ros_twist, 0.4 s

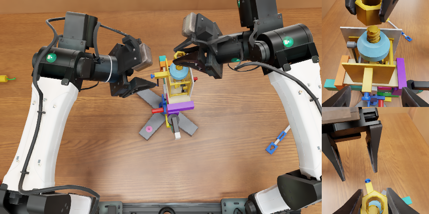R 332 -13 380, 14 86 -50, 99 -14 3, 26. L 314 57 328, 14 -83 -55, -99 -16 0, 54. Camera 21 36 913, 34 -1 -94, -2 -100 0

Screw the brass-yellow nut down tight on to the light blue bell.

right_twist: {linear: {x: 0.001, y: -0.001, z: 0.001}, angular: {x: 0.00, y: 0.01, z: 0.00}}
right_gripper: {position: 0.000}
left_twist: {linear: {x: 0.000, y: 0.000, z: 0.000}, angular: {x: 0.00, y: 0.00, z: 0.00}}
left_gripper: {position: 0.053}
